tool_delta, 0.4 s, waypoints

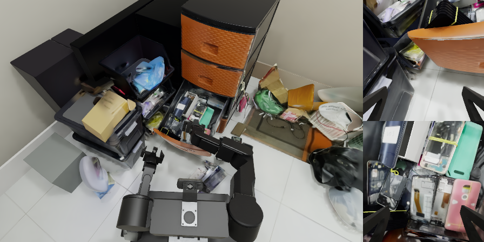R 66 1065 688, -8 72 69, 97 20 -10, 94. L -194 1148 556, 4 36 93, 94 31 -16, 99. Camera 1449, -1 82 57, 100 1 0

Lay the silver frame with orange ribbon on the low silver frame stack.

R474484589481493493499 L500500500500500500499
